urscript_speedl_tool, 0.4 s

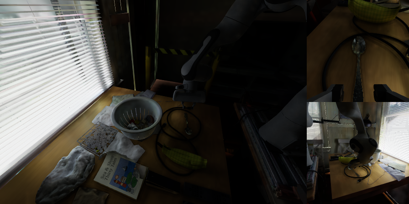R 230 524 589, -5 82 -57, -100 0 8, 37. Camera 607, 1 63 77, 100 -1 0

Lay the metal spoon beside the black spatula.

speedl(in_tool([-0.029, 0.001, 0.052, -0.01, 0.00, 0.01]), a=5)
rq_move(136)
